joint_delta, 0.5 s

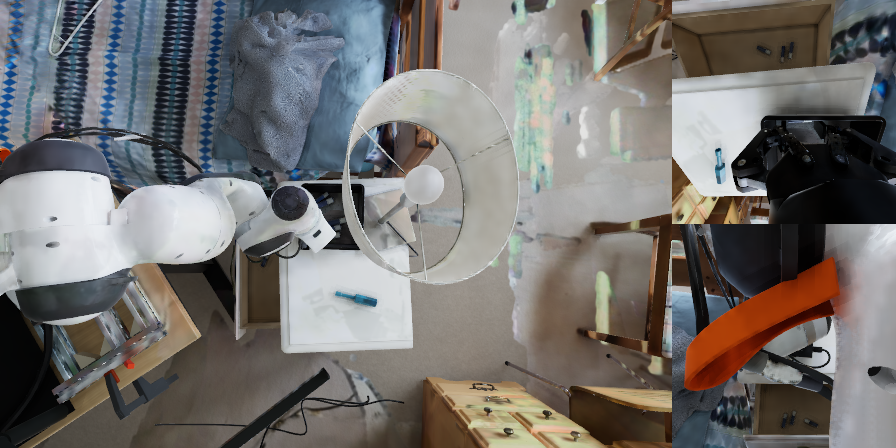R joints -27 47 2 -119 -22 169 31, 509 -213 101, 2 -5 -100, 58 82 -3, 53. Camera 501 -345 1230, 6 9 -99, 84 -54 0

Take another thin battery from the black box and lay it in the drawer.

R504519493510494526501499
